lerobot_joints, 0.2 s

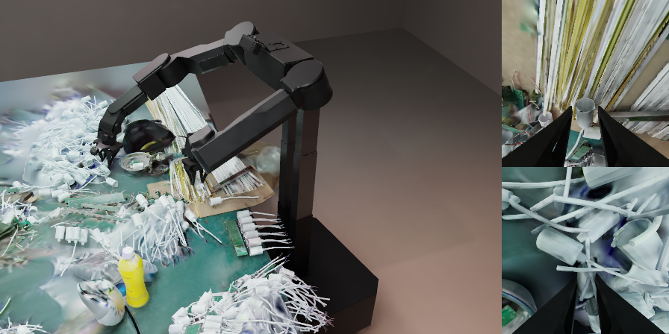R joints -56 42 81 -42 -53 28 43, 639 -430 22, 22 -4 -97, 61 -78 17, 25. L joints 64 5 -118 91 63 24 -75, 387 -94 49, 11 12 -99, -99 -9 -12, 39. Torso joints 40. Base. Camera 992 1415 1217, -40 -72 -56, -88 48 0
{"right_j1.pos": -55.5, "right_j2.pos": 42.1, "right_j3.pos": 80.5, "right_j4.pos": -41.9, "right_j5.pos": -53.4, "right_j6.pos": 27.6, "right_j7.pos": 42.5, "right_grip.pos": 25, "left_j1.pos": 63.5, "left_j2.pos": 5.2, "left_j3.pos": -118.2, "left_j4.pos": 90.6, "left_j5.pos": 63.3, "left_j6.pos": 24.5, "left_j7.pos": -74.8, "left_grip.pos": 39, "t1.pos": 40.0, "forward.pos": 0.0, "left.pos": 0.0, "turn_left.pos": 0.0}

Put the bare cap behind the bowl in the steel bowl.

{"right_j1.pos": -55.5, "right_j2.pos": 42.5, "right_j3.pos": 80.4, "right_j4.pos": -42.7, "right_j5.pos": -53.5, "right_j6.pos": 27.4, "right_j7.pos": 42.8, "right_grip.pos": 18, "left_j1.pos": 63.6, "left_j2.pos": 5.2, "left_j3.pos": -117.5, "left_j4.pos": 91.2, "left_j5.pos": 63.3, "left_j6.pos": 25.3, "left_j7.pos": -76.2, "left_grip.pos": 40, "t1.pos": 40.0, "forward.pos": 0.0, "left.pos": 0.0, "turn_left.pos": 0.0}
